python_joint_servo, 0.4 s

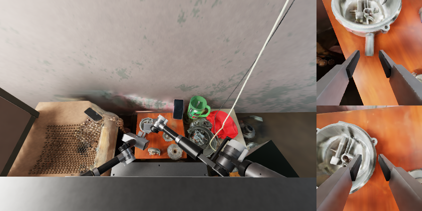R joints 127 -110 -137 -29 -6 50 56, 547 34 32, 45 3 -89, -3 -100 -5, 30. L joints -79 -90 140 -81 27 48 -38, 460 122 28, 46 -20 -86, -40 -92 0, 34. Torso joints 231. Base. Camera 146 0 978, 52 1 -85, 0 -100 -1
right.servo_j([2.225, -1.928, -2.393, -0.502, -0.100, 0.874, 0.982])
right.gripper.move(0.030)
left.servo_j([-1.380, -1.562, 2.444, -1.411, 0.475, 0.840, -0.655])
left.gripper.move(0.034)
torso.move(0.231)
base.move(0.000, 0.000, 0.000)

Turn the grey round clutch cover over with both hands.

right.servo_j([2.227, -1.929, -2.393, -0.498, -0.100, 0.873, 0.983])
left.servo_j([-1.390, -1.570, 2.441, -1.387, 0.475, 0.828, -0.658])
